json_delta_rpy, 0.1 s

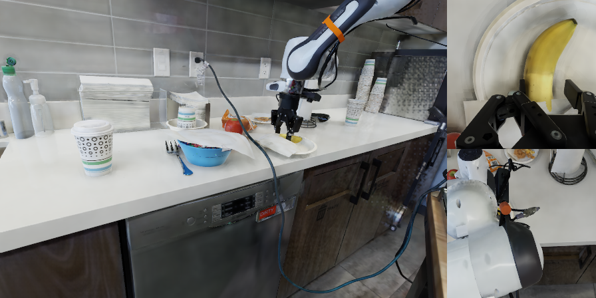R 586 -76 30, 0 2 -100, -94 35 0, 56. Camera 253 732 291, 56 -74 -36, -78 -62 7

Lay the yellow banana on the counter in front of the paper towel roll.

{"arm": {"position": {"x": 0.0, "y": -0.2, "z": 0.4}, "rotation": {"roll": 0.1, "pitch": 0.1, "yaw": -0.1}}}
